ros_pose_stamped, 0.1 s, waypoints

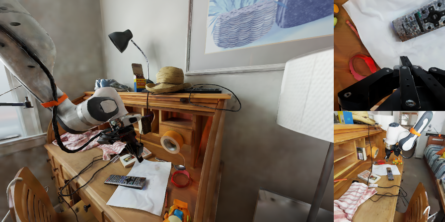R 591 -230 121, 23 -32 -92, 4 95 -32, 0. Camera 318 -598 435, 77 61 -19, 62 -79 1
pose: {position: {x: 0.5908, y: -0.2303, z: 0.1214}, orientation: {x: 0.003, y: 0.979, z: -0.165, w: 0.118}}
gripper: {position: 0.0004}

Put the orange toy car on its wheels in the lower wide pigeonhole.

pose: {position: {x: 0.5671, y: -0.2721, z: 0.1305}, orientation: {x: 0.005, y: 0.980, z: -0.163, w: 0.112}}
gripper: {position: 0.0400}
